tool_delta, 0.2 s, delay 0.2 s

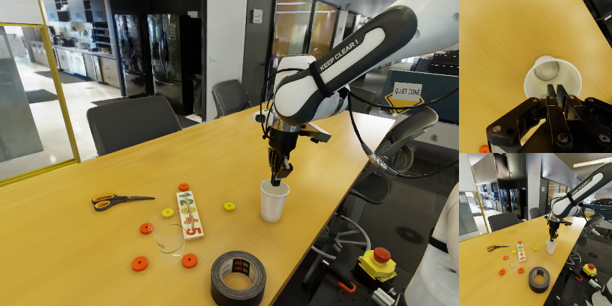R 155 386 612, -1 100 0, 17 0 -98, 10. Camera 516, 2 44 90, 100 -5 0

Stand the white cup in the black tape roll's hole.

R501500513499501501540
